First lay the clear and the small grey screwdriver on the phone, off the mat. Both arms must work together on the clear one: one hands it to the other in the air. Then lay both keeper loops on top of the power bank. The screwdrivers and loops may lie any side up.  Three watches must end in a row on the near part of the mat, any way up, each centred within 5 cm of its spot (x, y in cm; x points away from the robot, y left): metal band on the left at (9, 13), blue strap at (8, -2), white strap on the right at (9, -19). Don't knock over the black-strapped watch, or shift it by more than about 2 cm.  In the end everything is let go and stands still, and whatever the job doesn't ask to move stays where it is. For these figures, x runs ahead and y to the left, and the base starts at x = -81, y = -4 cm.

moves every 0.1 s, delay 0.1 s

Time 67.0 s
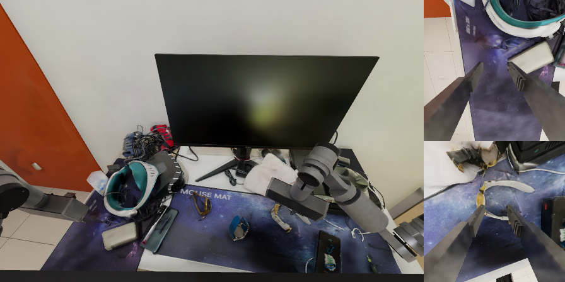C543 R560663336516595527587500450035e609619293 L388656320502599517599501486040e370628262 E500541

R490500504503498499500e491501501
R498500501
hold
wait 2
R501505502
R503511505
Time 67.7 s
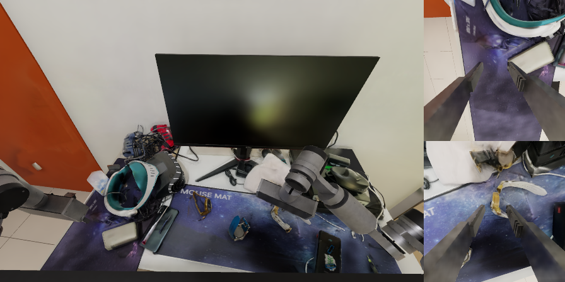C543 R558664338516594530588500452035e605619293 L388656320502599517599501486040e370628262 E500541

R503511505
R503512504
R503513504
R503513504
R503513505
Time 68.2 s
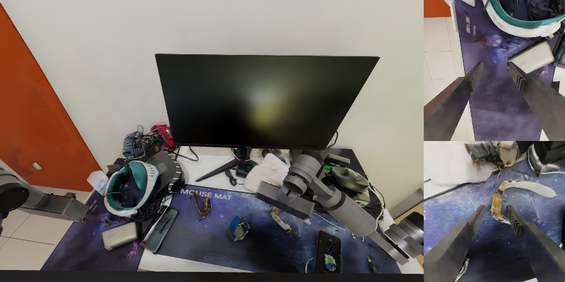C543 R559670340516594530588500452035e606621292 L388656320502599517599501486040e370628262 E500541

R502511504
R502511503e498505494
R502512503e498506494
R502509502
R501504501
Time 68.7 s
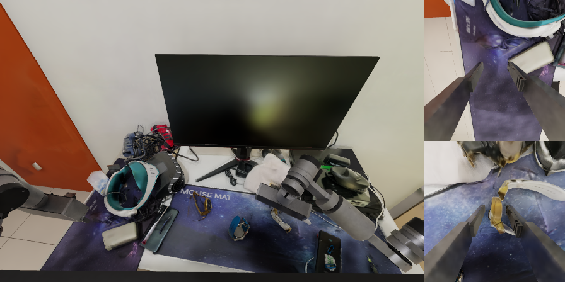C543 R560676342516594530588500452035e607622289 L388656320502599517599501486040e370628262 E500541

hold
R500500500499500499466
R500500500499500499466
R500500500500500500476
R500500500500500500486
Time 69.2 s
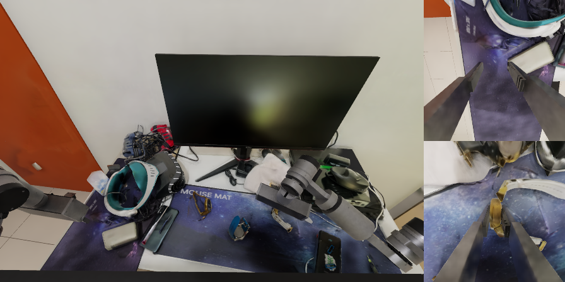C543 R561676342517594530587499451015e607622289 L388656320502599517599501486040e370628262 E500541

R500500500500500500486
R500500500500500500486
R499494495
R498487490
R498478488
R499472487
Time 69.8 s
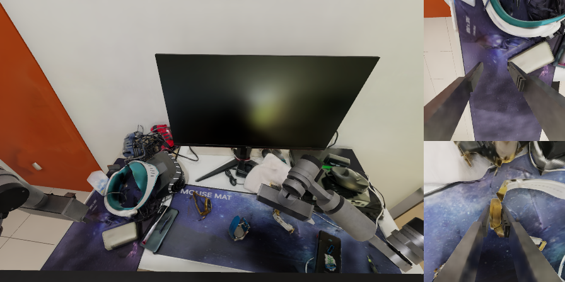C543 R561671339518594529587499452015e606622290 L388656320502599517599501486040e370628262 E500541

R499475493
R499481498
R500491500
R499498500
hold
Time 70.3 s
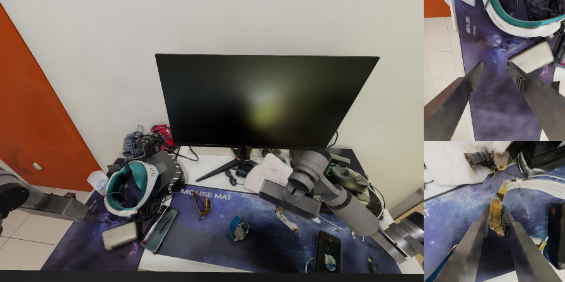C543 R560663337517594530587499452015e605620293 L388656320502599517599501486040e370628262 E500541

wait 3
R496499495500498500490e500500500
R487498479500492500490e500501499
R480498462500486501490e501502498
R480499453500484500490e501503497
R485500454500485500490e500503497
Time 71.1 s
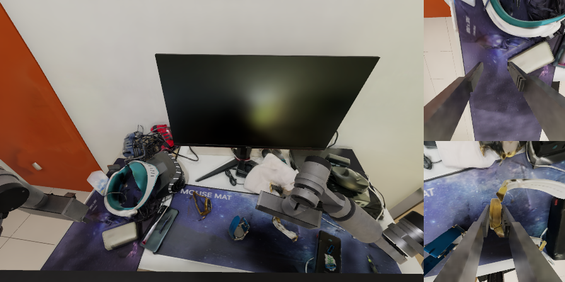C543 R553662324512594533594500467015e605620292 L388656320502599517599501486040e370628262 E500541

R491501468500490500490e500502498
R497501487500496500490e500501500
R499500498
hold
hold
